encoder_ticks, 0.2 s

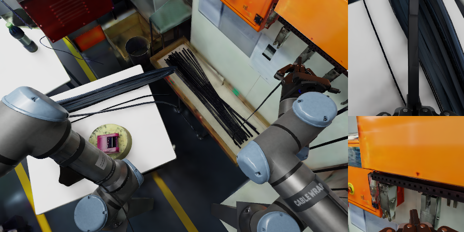R joints -48 -68 -115 -188 -35 189, 505 -331 513, 97 -24 -11, -24 -97 0, 0. L joints -35 -112 -124 -18 95 -38, 404 691 98, 9 27 -96, 99 5 10, 6. Camera 78 6 1071, 36 6 -93, 8 -100 -4
1501,1278,739,-96,1653,4199,0,1649,771,632,1844,3124,1611,6

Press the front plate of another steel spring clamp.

1501,1278,739,-96,1653,4199,0,1768,668,739,1764,3130,1558,0
